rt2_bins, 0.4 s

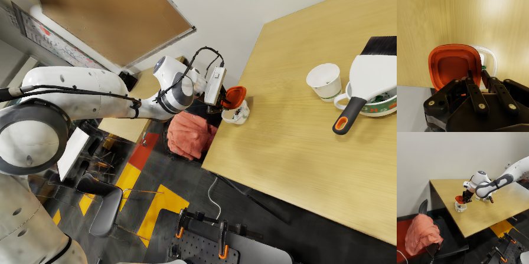R 662 -30 120, 16 -3 -99, -95 26 -16, 24. Camera 214 -519 636, 38 71 -59, 25 -69 -67

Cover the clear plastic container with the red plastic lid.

0 122 135 125 128 128 126 255
